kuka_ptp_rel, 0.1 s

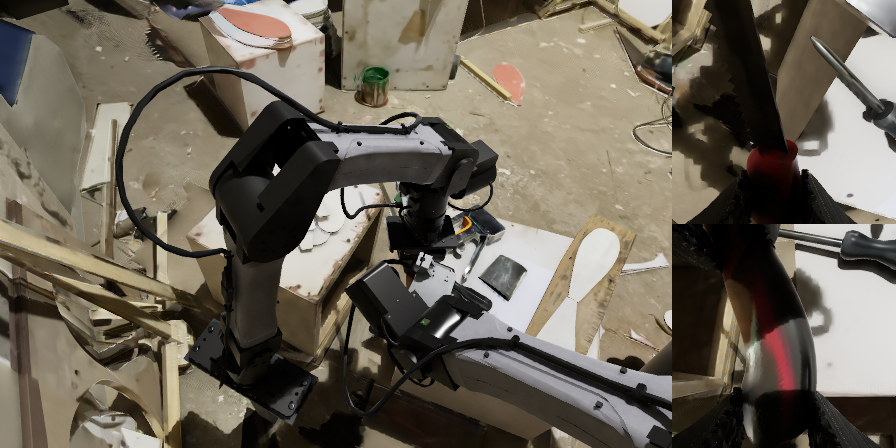R joints 71 86 47 -29 29 61, 181 39 64, 57 14 -81, 9 -99 -11, 32. L joints -30 102 76 -67 6 -60, 260 65 76, -10 -6 -99, 51 -86 0, 25. Camera -124 4 704, 51 28 -81, 48 -87 0

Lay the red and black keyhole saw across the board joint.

R: GRIP(50.5)
L: PTP_REL {A1 -0.12, A2 0.07, A3 0.34, A4 -0.49, A5 -0.43, A6 -0.15}
L: GRIP(0.0)
